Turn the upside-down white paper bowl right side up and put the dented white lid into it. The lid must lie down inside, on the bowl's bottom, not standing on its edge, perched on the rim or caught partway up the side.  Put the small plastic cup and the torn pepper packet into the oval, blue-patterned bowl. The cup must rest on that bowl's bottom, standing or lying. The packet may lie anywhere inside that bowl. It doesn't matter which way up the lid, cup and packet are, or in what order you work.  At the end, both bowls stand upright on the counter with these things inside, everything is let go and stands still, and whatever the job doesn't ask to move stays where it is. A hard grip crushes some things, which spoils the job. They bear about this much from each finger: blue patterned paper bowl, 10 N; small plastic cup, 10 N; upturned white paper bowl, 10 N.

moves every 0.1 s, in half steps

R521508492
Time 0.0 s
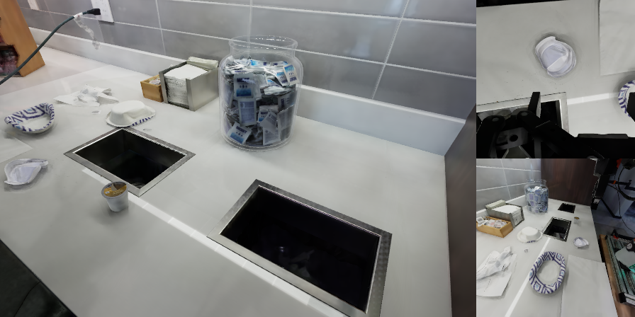C537 R380546364483599503423485561087e327453265

R541518482499500496500
R567528472
R587536462500498492500
R594540458500496492500
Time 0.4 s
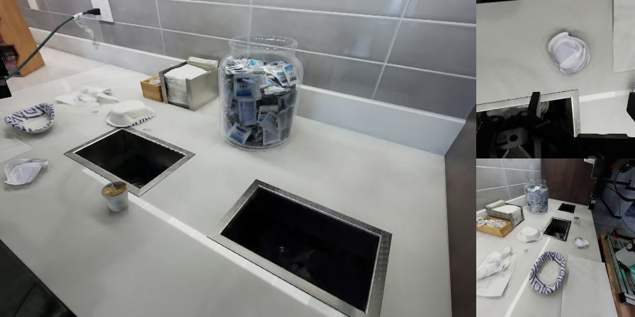C537 R388549361485599504423486562087e328453267

R594542458498496492500
R594542458498496492500
R595542460498496492500
R572532469498496492500
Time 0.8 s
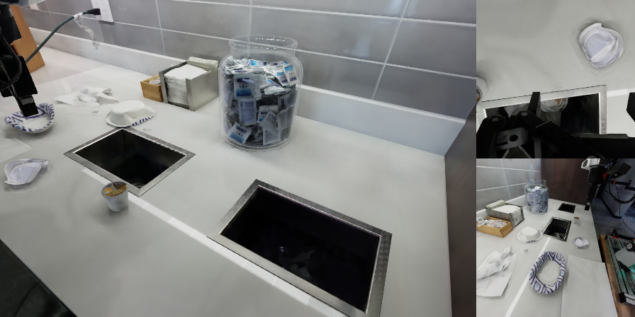C537 R401555356487599503422488561087e331451271

R572532469498496492500
R576534468498496492500
R585538463497496490500
R570530469498496492500
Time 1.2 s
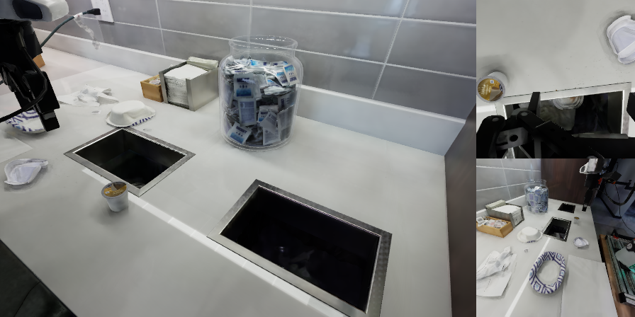C537 R410560352491600503421491561087e334450274

R572534469498496494500
R577536470498496492500
R588542464498496492500
R573534471496496493500
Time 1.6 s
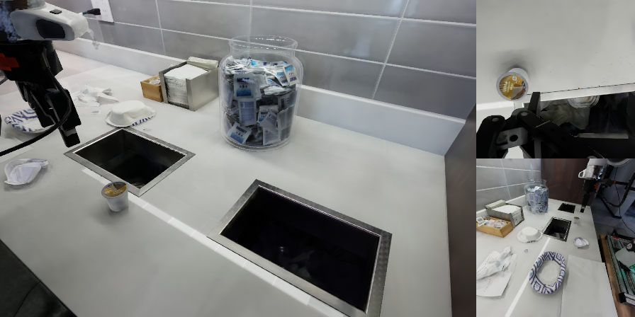C537 R419565348493600503421493561087e338449278

R575538470496496493500
R577542472496496493500
R583546470496496493500
R571540473496496495500
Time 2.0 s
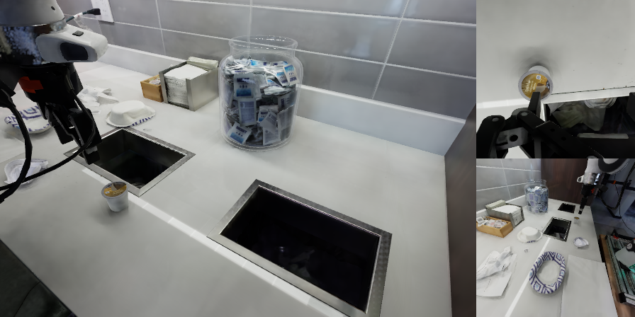C537 R427572344496600503420495560087e344448283

R562540478496496495500
R553538483496496495500
R547534484496496495500
R542530486496496495500
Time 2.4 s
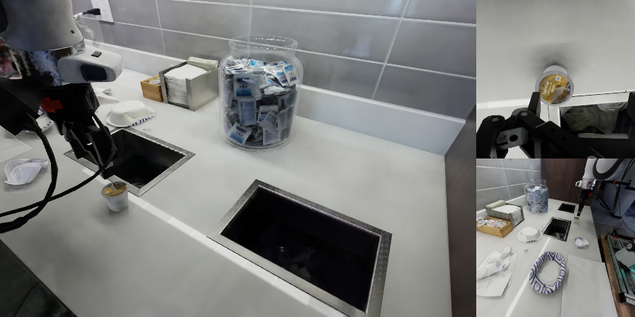C537 R433578342497600502420497560087e349448288

R540524486496496495500
R536520488496496495500
R532516489
R532514489
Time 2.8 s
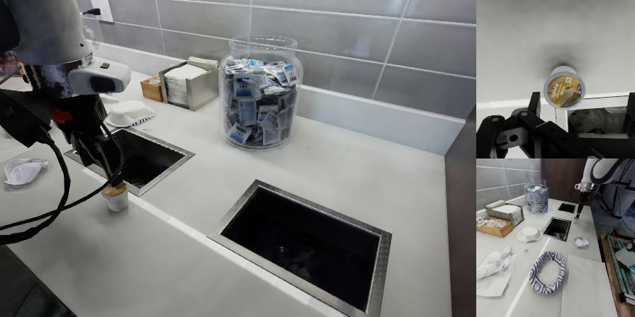C537 R435582341498600501420498560087e352449291

R530512489
R530512489
R528508490
R525504493
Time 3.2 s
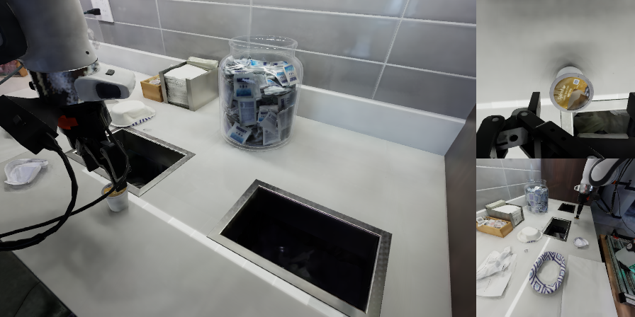C537 R437584340499600501420499559087e354449292

R521500494
R519496494
R517496495
R517496495
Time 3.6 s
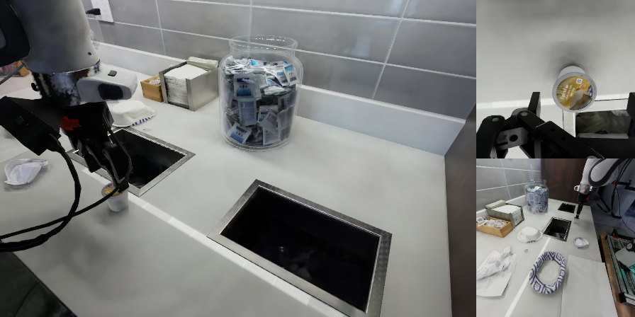C537 R438584340499600500419499559087e355449293

R515496496
R510498497
R506500498
hold
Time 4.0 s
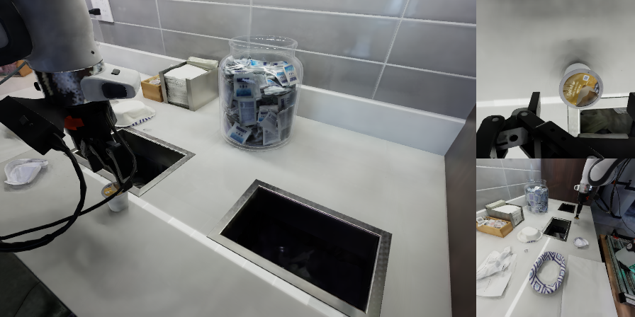C537 R439584339499600500419499559087e355449293

hold
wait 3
R498510499
R494522495
R494538495
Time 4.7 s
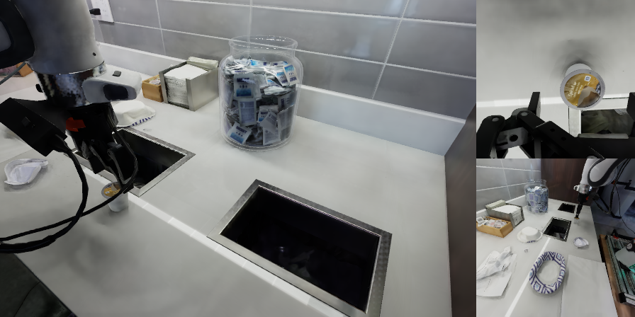C537 R440585339500600500419500558087e356449294

R493548496
R491550496
R489536499
R490530501
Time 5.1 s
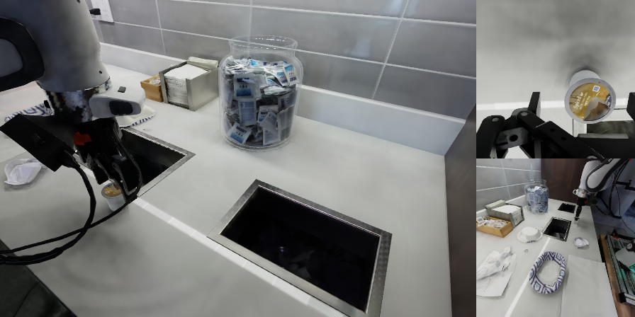C537 R440591338500600498418501558087e360450298

R490524503
R489522505506502500500
R487522506506502500500
R487524504504504501500
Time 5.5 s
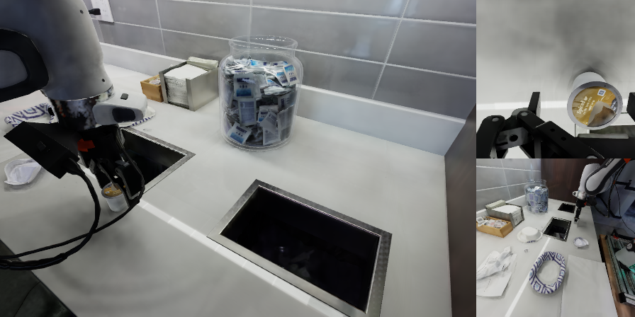C537 R441593338501600498418502558087e361451299

R485524504
R485520504505504503500
R485514506505504503500
R485508506505502503500
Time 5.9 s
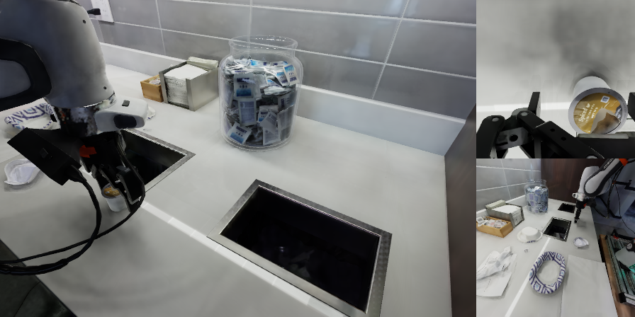C537 R441596338500600498418501558087e363452301

R485504506
R488504508
R488502508
R487502506
